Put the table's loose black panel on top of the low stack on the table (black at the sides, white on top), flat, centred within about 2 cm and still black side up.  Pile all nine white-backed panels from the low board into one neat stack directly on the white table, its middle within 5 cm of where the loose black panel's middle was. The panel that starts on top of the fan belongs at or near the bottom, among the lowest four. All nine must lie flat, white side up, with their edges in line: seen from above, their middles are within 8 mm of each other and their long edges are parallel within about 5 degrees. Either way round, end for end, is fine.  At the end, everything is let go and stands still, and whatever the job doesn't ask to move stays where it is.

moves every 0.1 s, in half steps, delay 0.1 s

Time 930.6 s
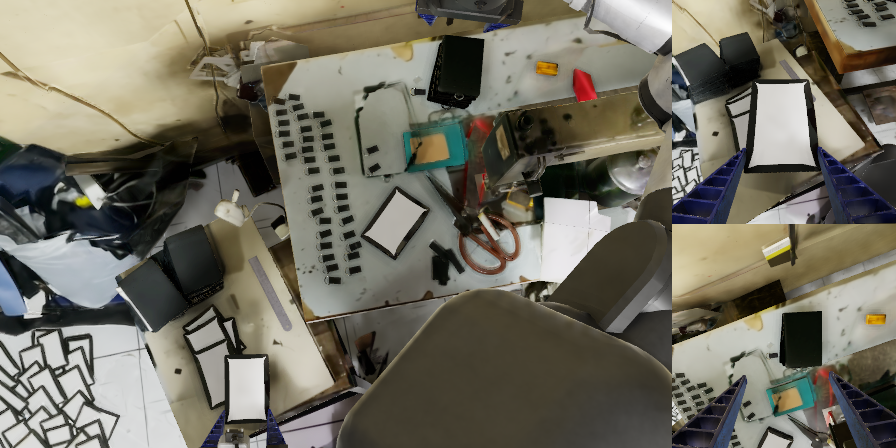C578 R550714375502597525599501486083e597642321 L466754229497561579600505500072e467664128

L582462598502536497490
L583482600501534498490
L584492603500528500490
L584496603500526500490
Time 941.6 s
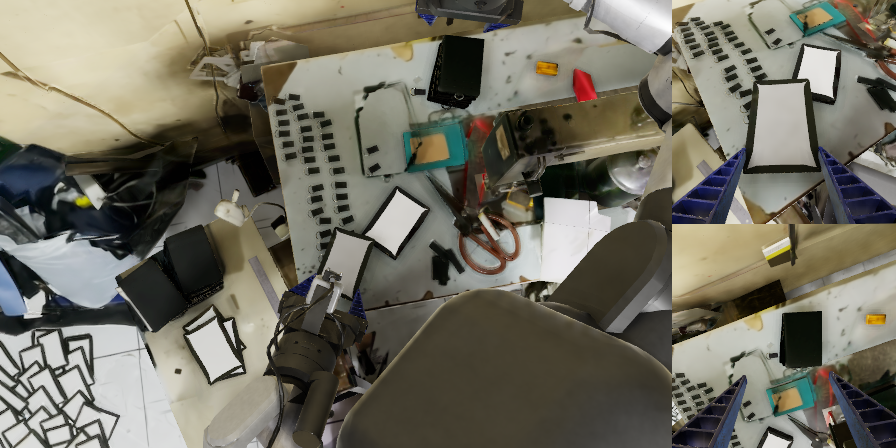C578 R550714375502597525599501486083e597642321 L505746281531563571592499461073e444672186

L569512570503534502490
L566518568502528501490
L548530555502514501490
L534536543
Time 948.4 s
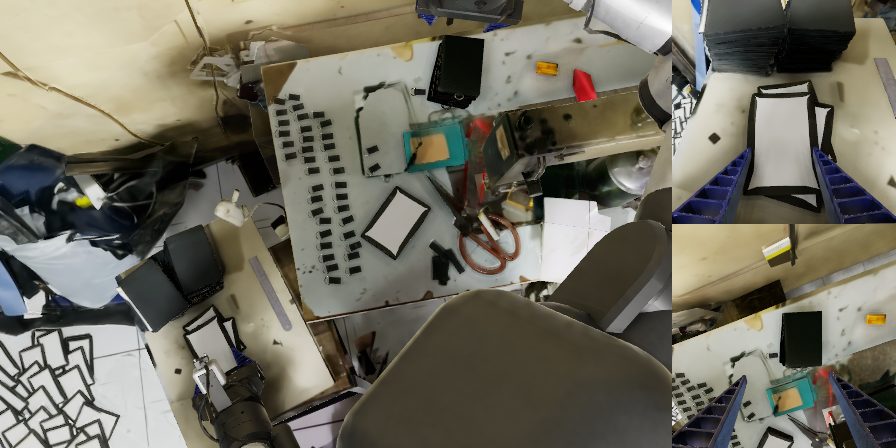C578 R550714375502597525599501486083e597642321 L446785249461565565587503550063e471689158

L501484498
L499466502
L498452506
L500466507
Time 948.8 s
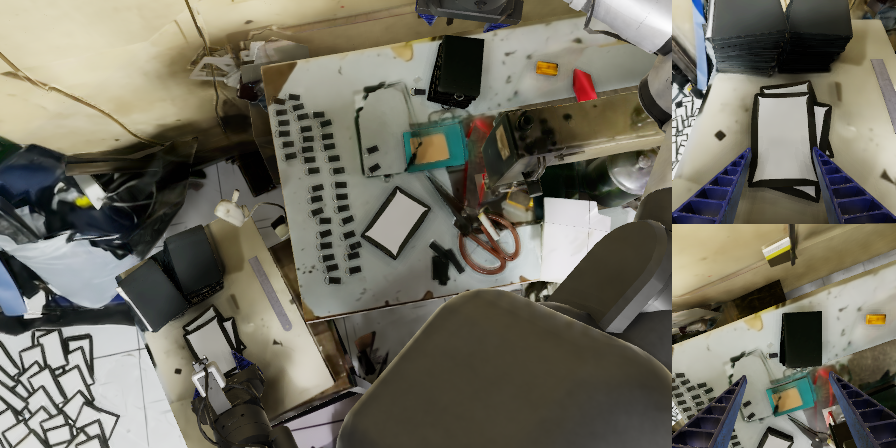C578 R550714375502597525599501486083e597642321 L446783247461566564587503550063e469687156

L499486509
L497496505
L495496504
L497496505
L497496505
L498496503
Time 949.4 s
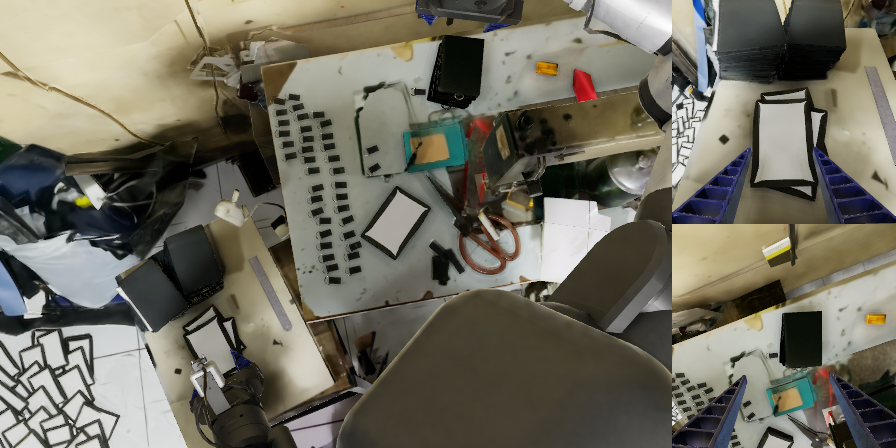C578 R550714375502597525599501486083e597642321 L446779248461566564587503550063e468686155

L498496503
hold
hold
hold
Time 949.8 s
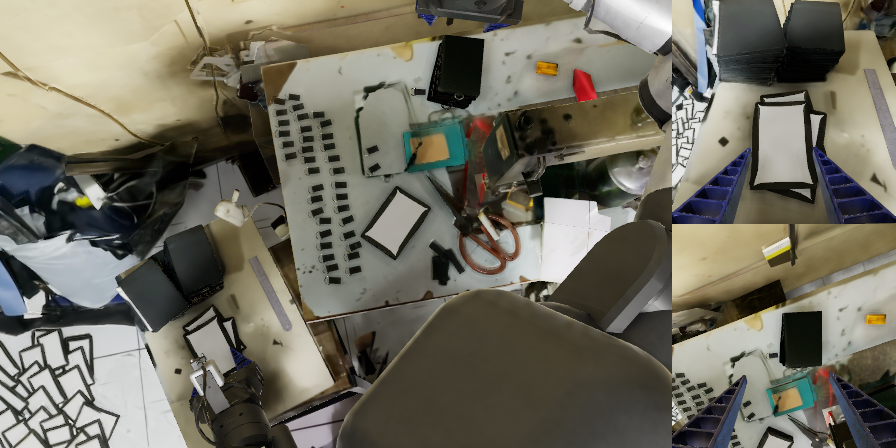C578 R550714375502597525599501486083e597642321 L446778248461566564587503550063e467686155

hold
L500500500499500502521
L500500500500500500521
L502500501500500500512
hold
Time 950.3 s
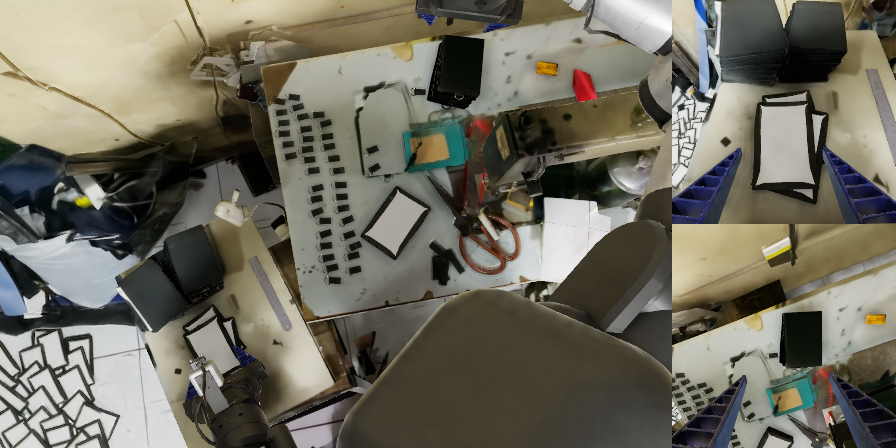C578 R550714375502597525599501486083e597642321 L446778248461566564587503550082e468686155

hold
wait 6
L502516501
L502532501503498499500
L499534497
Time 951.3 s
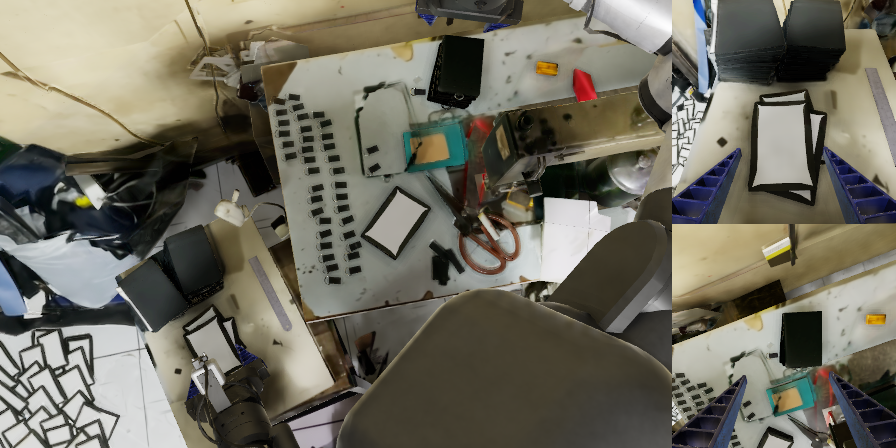C578 R550714375502597525599501486083e597642321 L446780249460565565587503550083e469687156

L498530489
L497518493
L499514494
L499508497
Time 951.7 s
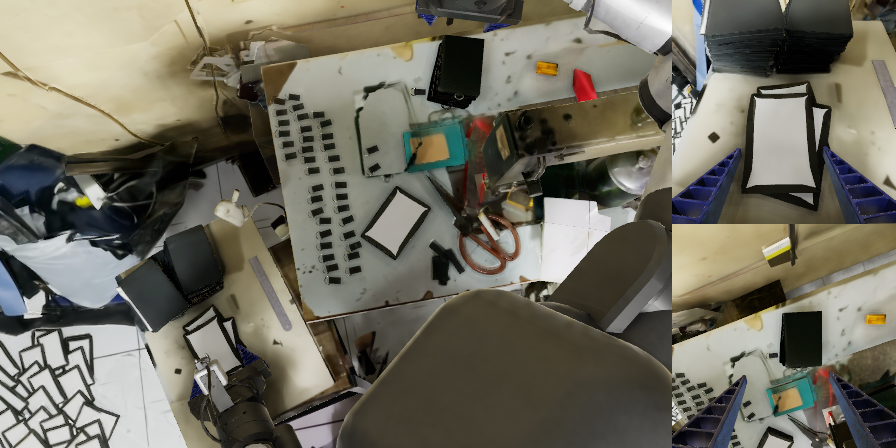C578 R550714375502597525599501486083e597642321 L446785249460565565586503550083e472689158

L499506497
L498502496
hold
hold
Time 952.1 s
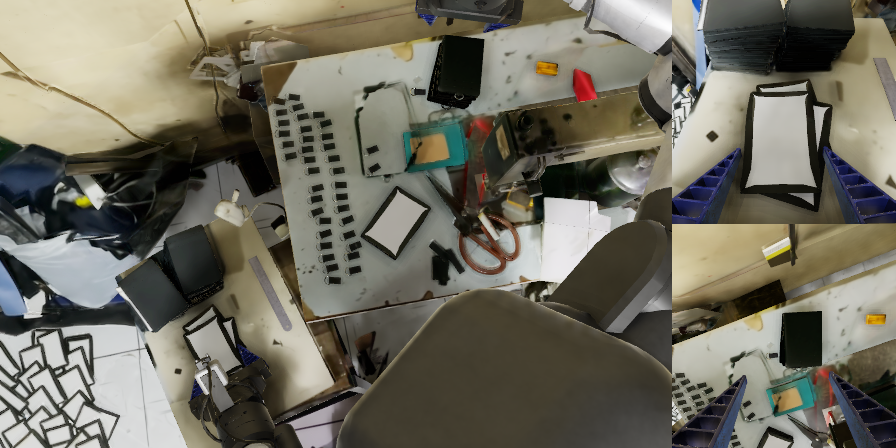C578 R550714375502597525599501486083e597642321 L446785248460565565586503550083e472689159

hold
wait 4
L500500500500500500479
L500500500500500500479
L500500500500500500488
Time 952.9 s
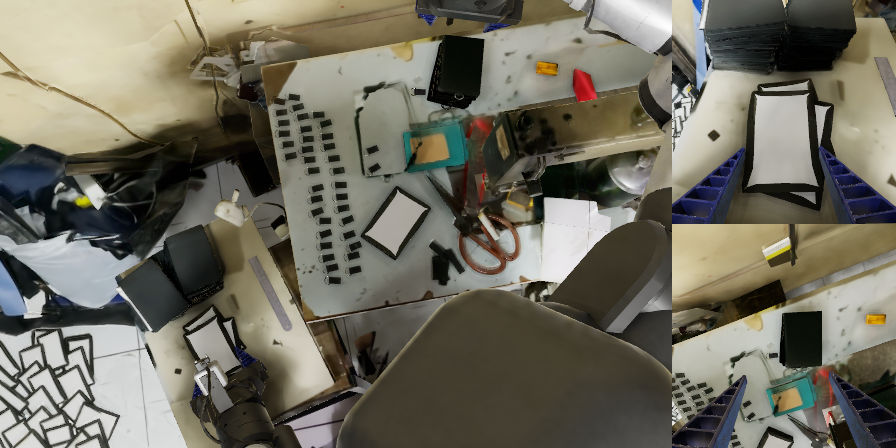C578 R550714375502597525599501486083e597642321 L446785248460565565586503550074e472689159

L500500500500500500490
L500500500500500500490
L500500500500500500490
L500492500
L500482500
L502468501
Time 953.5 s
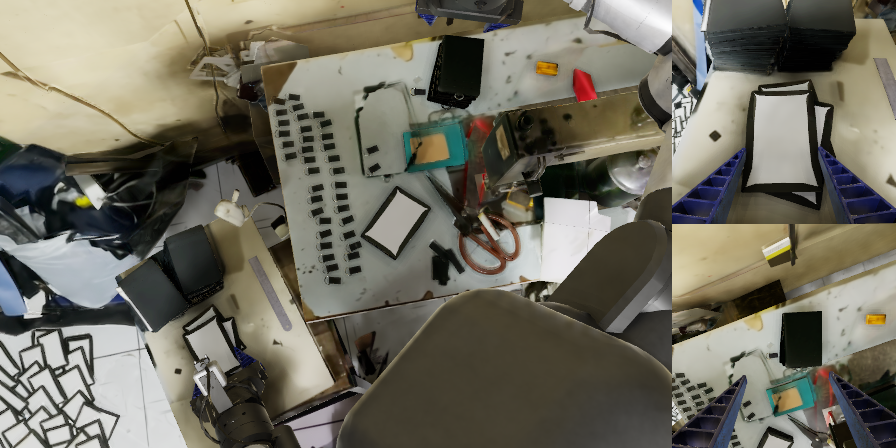C578 R550714375502597525599501486083e597642321 L446784248460565565586503551073e471689158

L503458502
L503472502
L502490504
hold
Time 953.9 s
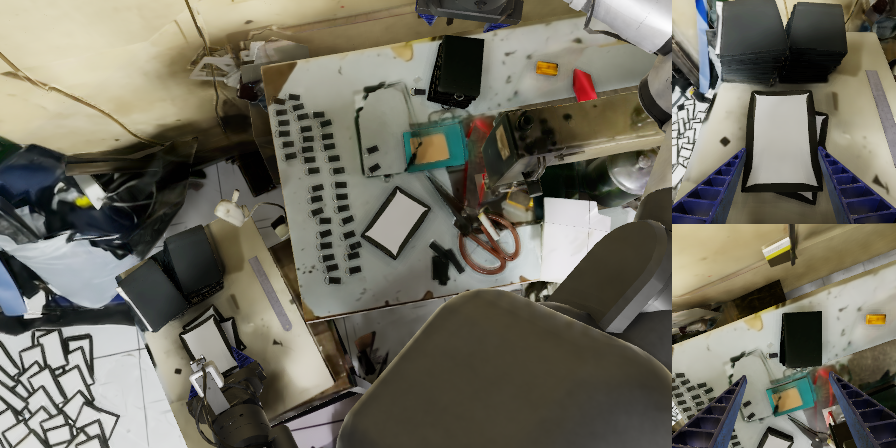C578 R550714375502597525599501486083e597642321 L446778248460565565586503550073e468686155

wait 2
L502472501499504502490
L503444502500506500490
L511408512503510499490
L520386517503512499490
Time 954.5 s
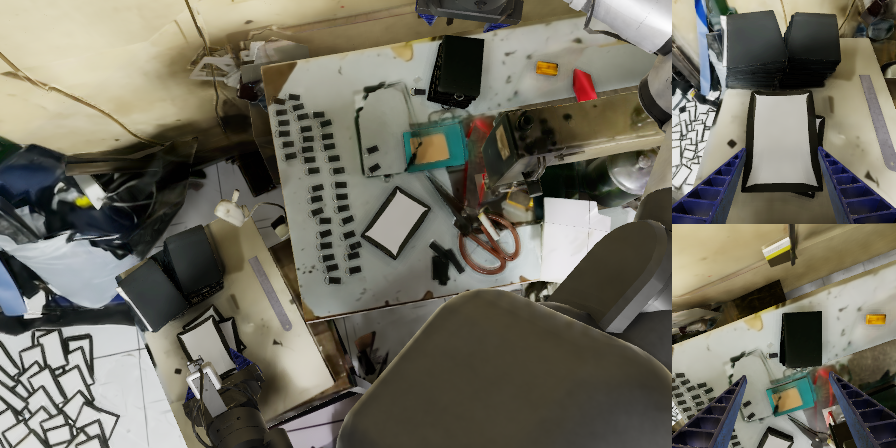C578 R550714375502597525599501486083e597642321 L446771248462566565588504548073e464683152

L541386533503514499490
L559396545503514499490
L572428551504528498490
L574454552505542496490
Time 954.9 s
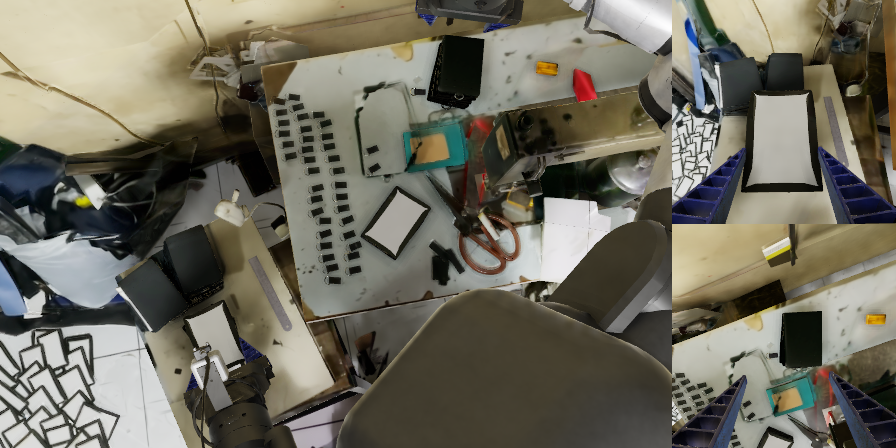C578 R550714375502597525599501486083e597642321 L455750254469565569592503538073e455676151

L582478557502544497490
L595488567503544499490
L604494571504542498490
L601500569503540499490
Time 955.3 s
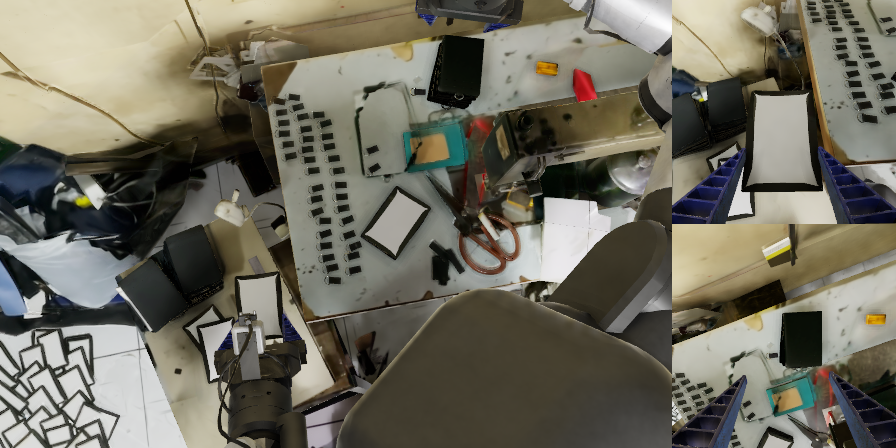C578 R550714375502597525599501486083e597642321 L473746266494564576600501507073e449675160

L600500571503540499490
L600500571503540499490
L598498570503538499490
L599498568503538499490
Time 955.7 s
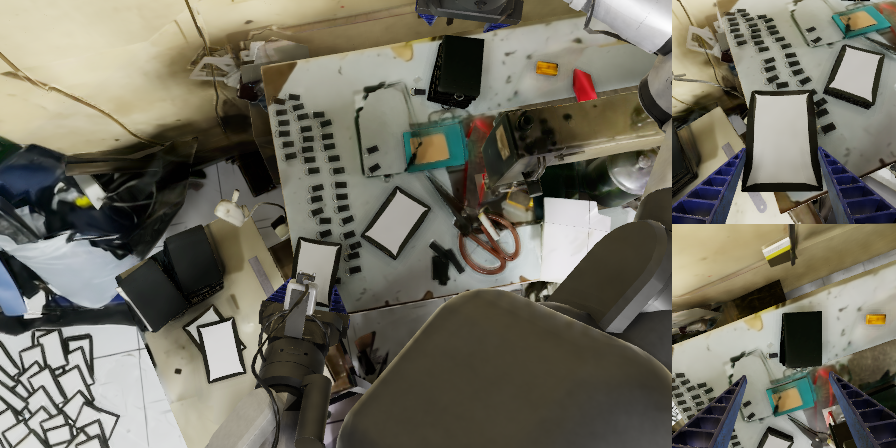C578 R550714375502597525599501486083e597642321 L495746280517563576598500479073e447676178

L592502564503542499490
L584504561503546499490
L572512558502540501490
L567518555503530502490
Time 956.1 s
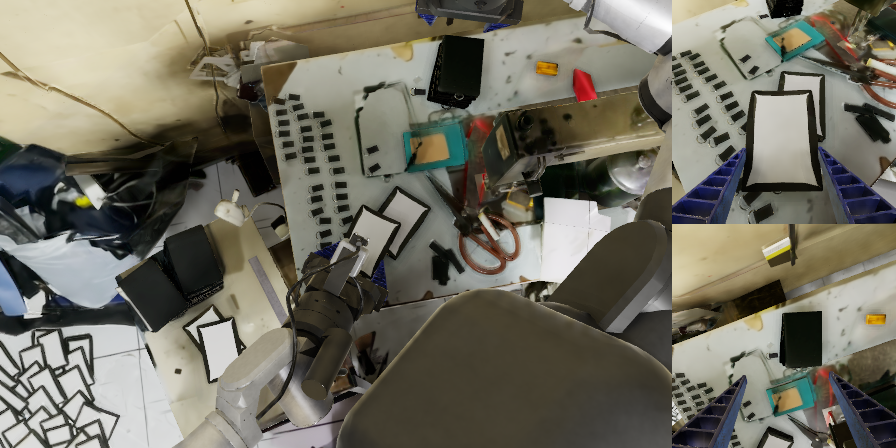C578 R550714375502597525599501486083e597642321 L515746293541561568586498450073e448672201

L552528545502516501490
L538536536e549512546
L519532522
L508522510
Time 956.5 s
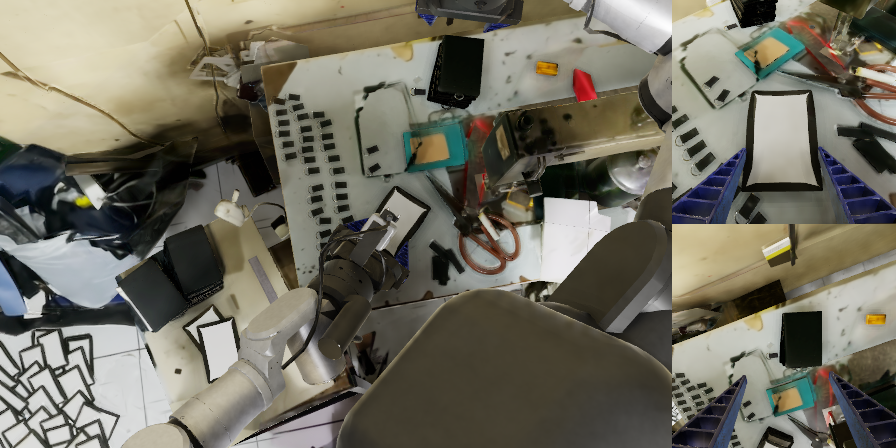C578 R550714375502597525599501486083e597642321 L526752301547561564581498441073e456671215

L501514503
L503504499
hold
hold
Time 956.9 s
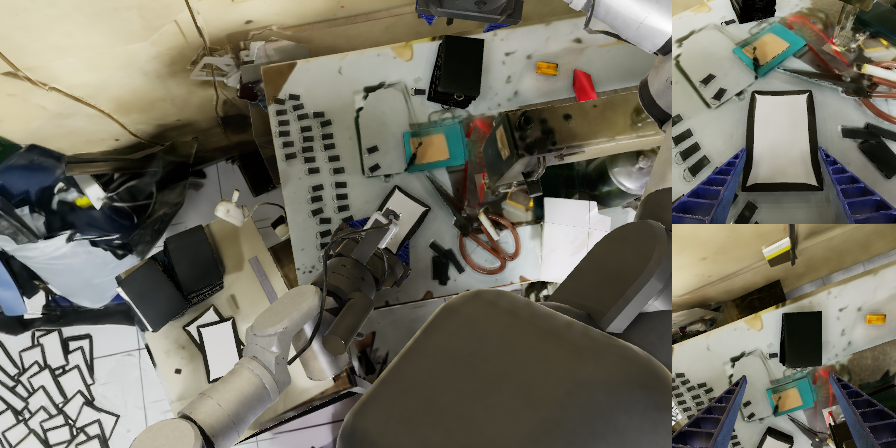C578 R550714375502597525599501486083e597642321 L526754302547561564581499441073e458672216

L503500499500500500514
L503500499500500500512
L502500501500500500508
hold
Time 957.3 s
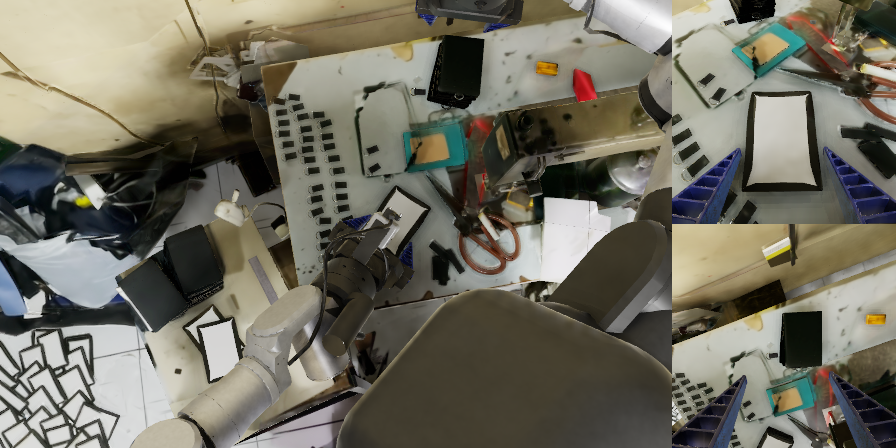C578 R550714375502597525599501486083e597642321 L526754302547561564581499441083e458672215

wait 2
L494490494
L489478488
L466468471
L448464455
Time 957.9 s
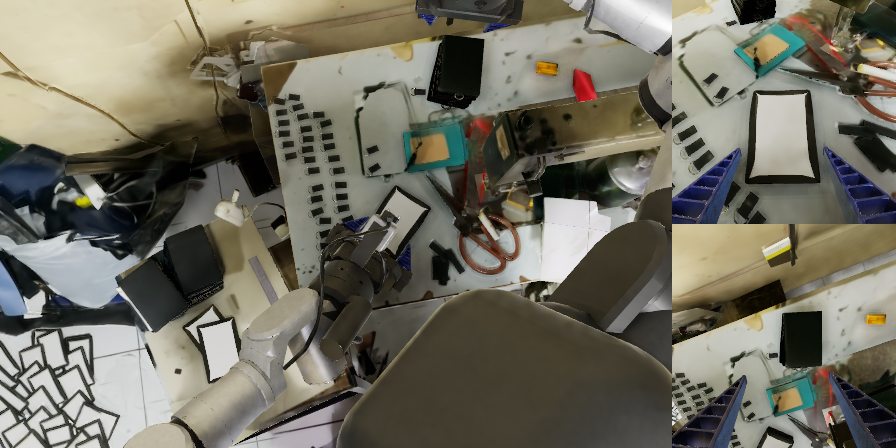C578 R550714375502597525599501486083e597642321 L524751300547561564581499441083e455671212

L424476440499484502500
L417484433499468502500
L416496420497466498500
L412500422497470498500
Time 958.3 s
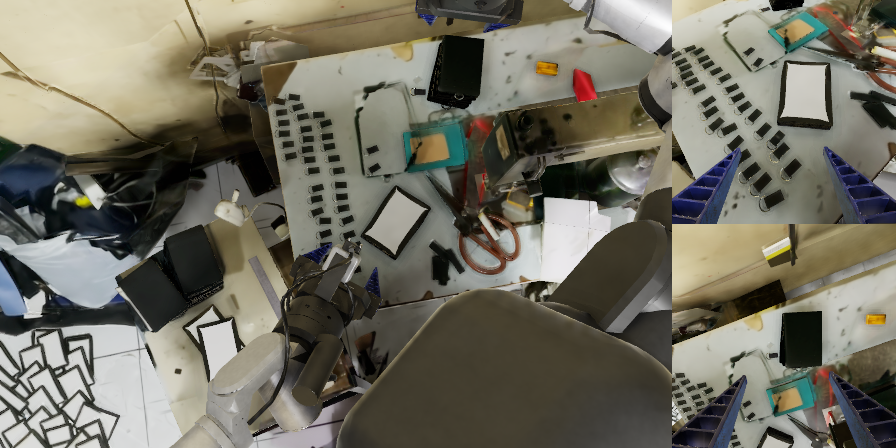C578 R550714375502597525599501486083e597642321 L507747287536562569589500454083e445670195

L405502423498472499500
L405502423498472499500
L406504421497472501500
L406502424497474501500
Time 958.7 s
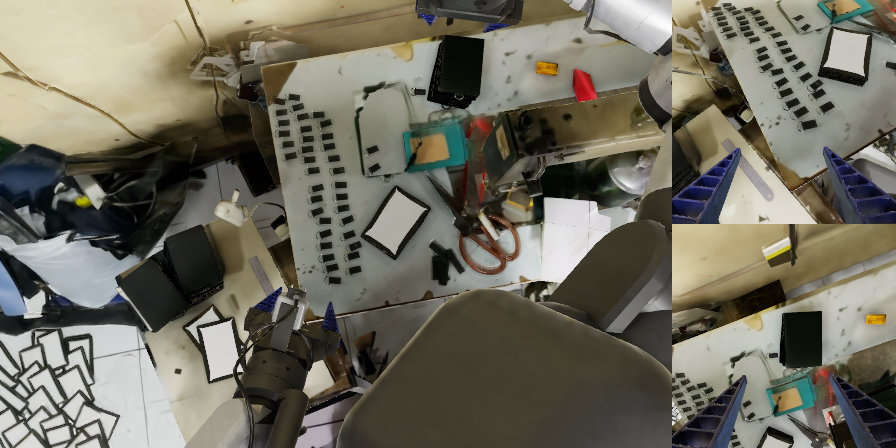C578 R550714375502597525599501486083e597642321 L487748271521564574596500473083e442670171

L405502423498474499500e500466410
L402502423500472500500
L405516423497466501500
L408528425496460502500
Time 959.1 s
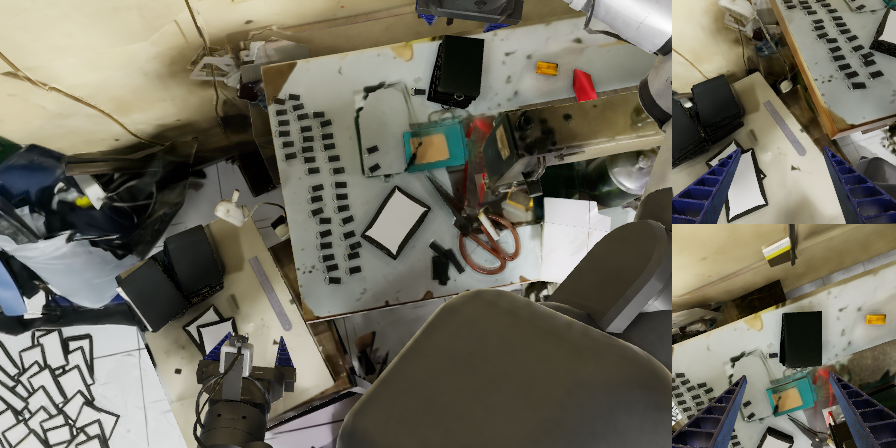C578 R550714375502597525599501486083e597642321 L466749256505564576600500493083e444665153

L422562436496468502500
L436592445497478501500
L460614465497480501500
L477626476496478500500
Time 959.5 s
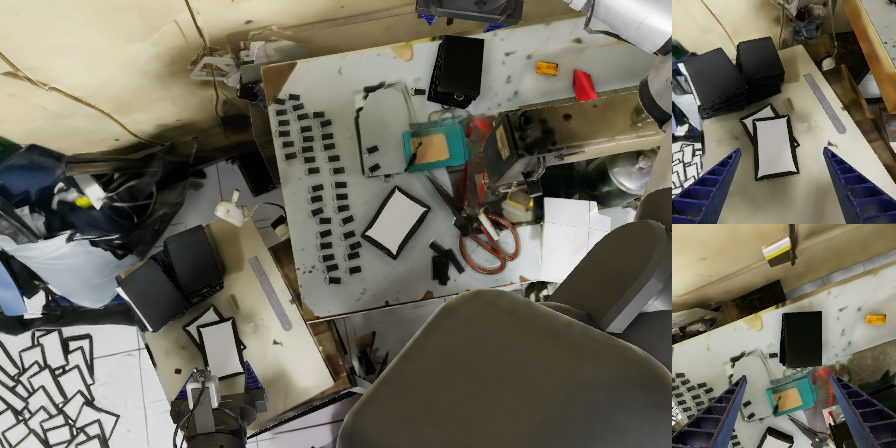C578 R550714375502597525599501486083e597642321 L452763245489565575599502513083e455671144

L493598488498482499500
L490570486497486501500
L495534492498494499500e523518512
L499512494
